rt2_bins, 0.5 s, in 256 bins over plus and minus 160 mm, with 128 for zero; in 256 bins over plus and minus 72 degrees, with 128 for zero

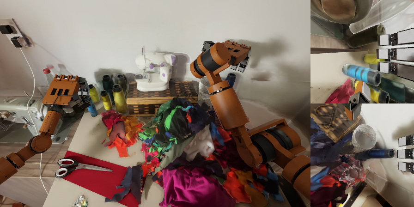R 730 -295 268, 1 24 -97, 12 96 24, 114, tips -129 -30 147, -227 -163 111, -203 -195 108, -175 -220 96. L 675 380 130, 19 -10 -98, 73 68 8, 52, tips -132 59 129, -147 118 128, -121 145 127, -96 168 116. Base. Camera 83 0 679, 71 0 -70, 0 -100 -1

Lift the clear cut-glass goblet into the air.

0 127 127 100 127 128 133 0 128 128 128 128 128 128 128 128 128 128 128 128 120 113 168 129 132 129 127 128 126 129 122 134 128 121 135 128 122 135 128 128 128 128
